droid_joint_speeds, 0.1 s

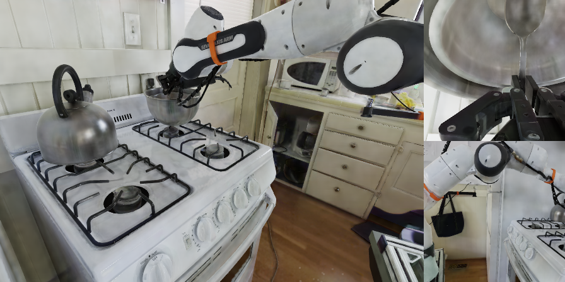R joints -17 51 -7 -57 5 150 -1, 872 -334 142, 62 -26 -74, 37 93 -1, 11. Camera 400 379 330, 33 -84 -42, -92 -38 4

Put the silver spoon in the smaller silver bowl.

[0.00, 0.02, 0.01, -0.01, 0.00, 0.03, 0.00, 1.00]
